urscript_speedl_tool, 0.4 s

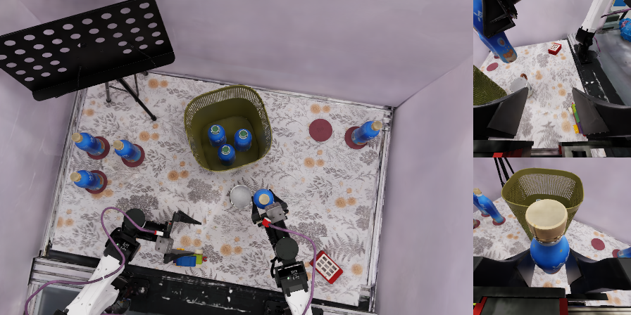R 75 1250 60, -35 16 92, 93 -5 37, 52. L -130 1310 -64, 97 10 -22, -23 11 -97, 87. Camera 1547, 0 99 14, 100 0 0

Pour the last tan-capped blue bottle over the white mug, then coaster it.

speedl(in_tool([-0.039, 0.291, 0.138, -0.60, 0.03, 0.01]), a=5) # right
rq_move(218) # right
speedl(in_tool([-0.012, -0.005, 0.000, 0.01, -0.01, 0.03]), a=5) # left
rq_move(0) # left
